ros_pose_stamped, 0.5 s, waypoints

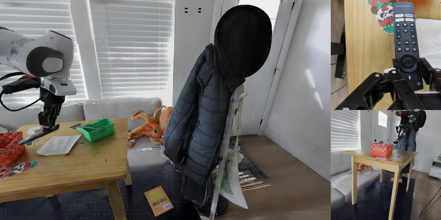R 528 43 155, -5 34 -94, 98 21 2, 35. Camera 0 -419 463, 92 2 -39, 3 -100 1
pose: {position: {x: 0.5281, y: 0.0430, z: 0.1548}, orientation: {x: -0.616, y: -0.768, z: -0.115, w: 0.128}}
gripper: {position: 0.0350}

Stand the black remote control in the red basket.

pose: {position: {x: 0.5440, y: 0.1526, z: 0.2344}, orientation: {x: -0.600, y: -0.793, z: 0.052, w: -0.089}}
gripper: {position: 0.0002}
